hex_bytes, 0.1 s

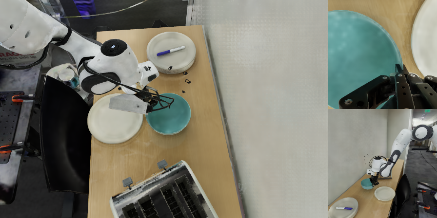R -66 851 434, 22 97 -5, -93 22 28, 3. Camera 926, 0 89 45, 100 0 0

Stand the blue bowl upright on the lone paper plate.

80A81D7AF800800800FFD
